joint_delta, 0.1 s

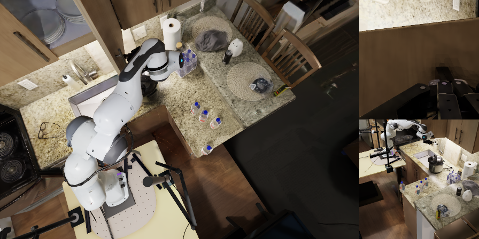R joints -78 28 22 -86 58 91 -113, 417 521 652, -64 68 -35, -72 -69 -3, 0. Camera 412 -154 1458, 13 27 -96, 90 -44 0

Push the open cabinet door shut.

R505377515323560594488501
